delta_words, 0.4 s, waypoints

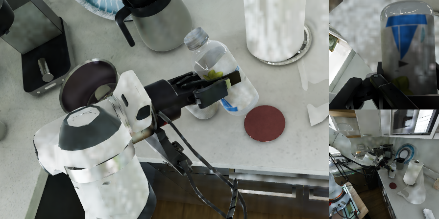R -73 511 329, 80 38 47, -60 52 60, 62. Camera 701, -32 83 45, 94 35 0

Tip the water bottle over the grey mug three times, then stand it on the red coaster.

R down 2 away 2 tipnear 44 ccw 21 tipright 26 close 40
